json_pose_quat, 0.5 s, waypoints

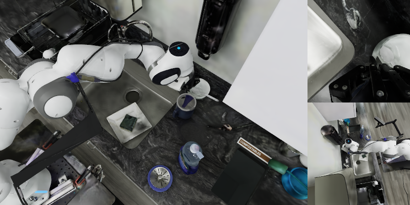R 773 -232 51, 22 -9 -97, 75 -62 23, 6. Camera 261 -477 955, 34 32 -88, 65 -76 -2
{"arm": {"position": [0.773, -0.232, 0.051], "rotation": [0.089, 0.897, 0.426, 0.079], "gripper": 0.006}}

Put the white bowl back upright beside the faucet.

{"arm": {"position": [0.773, -0.231, 0.052], "rotation": [0.088, 0.897, 0.426, 0.080], "gripper": 0.021}}
